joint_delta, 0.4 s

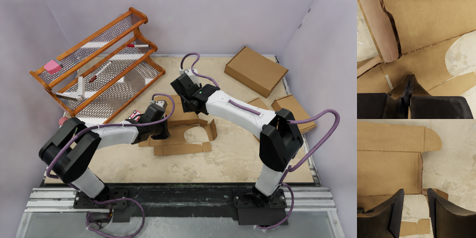R joints 44 105 83 -37 30 25, 359 -56 134, 67 -4 -74, 12 -98 16, 37. L joints -39 95 42 1 0 -36, 274 56 19, 47 -40 -79, -15 -92 37, 0. Camera -114 13 861, 48 -1 -88, 0 -100 1

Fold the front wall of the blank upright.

R488375337581388335507 L501501501488500504500
